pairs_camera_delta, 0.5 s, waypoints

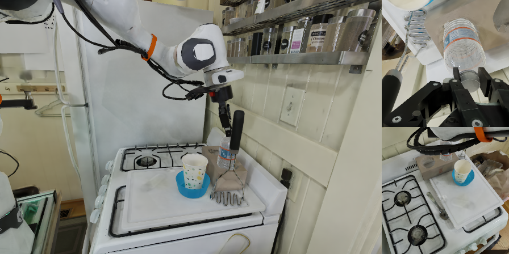R 134 17 660, 24 94 24, 24 -30 92, 27. Camera 493, 6 -94 -32

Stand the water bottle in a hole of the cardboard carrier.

position x=+5 y=+16 z=+5 rotation rx=-0.4 ry=+0.4 rz=-0.7 grip=-27
